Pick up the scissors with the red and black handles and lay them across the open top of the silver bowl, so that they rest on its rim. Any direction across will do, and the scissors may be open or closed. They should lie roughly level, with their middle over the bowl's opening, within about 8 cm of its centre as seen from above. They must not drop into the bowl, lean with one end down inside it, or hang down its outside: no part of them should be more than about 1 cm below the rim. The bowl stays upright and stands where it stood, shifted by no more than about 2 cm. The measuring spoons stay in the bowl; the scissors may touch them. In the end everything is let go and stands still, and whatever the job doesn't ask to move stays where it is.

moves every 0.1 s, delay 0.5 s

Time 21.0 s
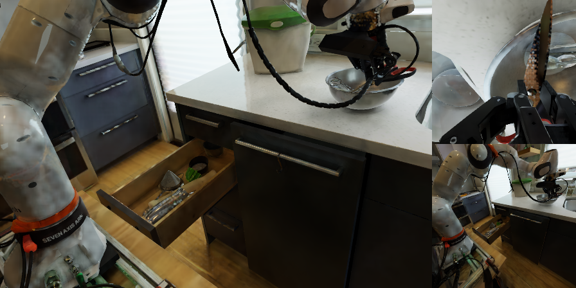C531 R601579435532592521448498586023e466502392

R497502499499500501505
R497502499
R497501499
R498501499
R498500499
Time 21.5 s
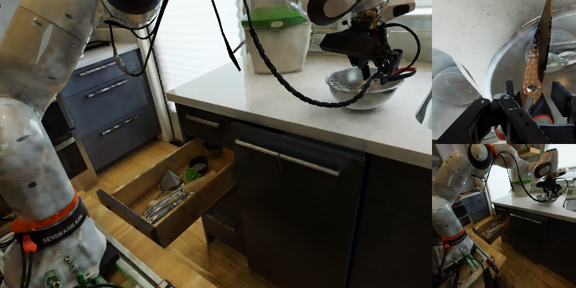C531 R602578435532592521448498586051e466503392

hold
hold
hold
R498491499
R498483499
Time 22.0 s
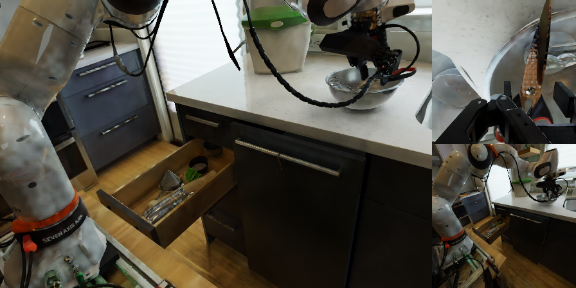C531 R602578435531593521448498586053e466503392

R494466497
R491452495
R484444491
R479442488
R481459490
R483479492501502502500
R487495495501503502500
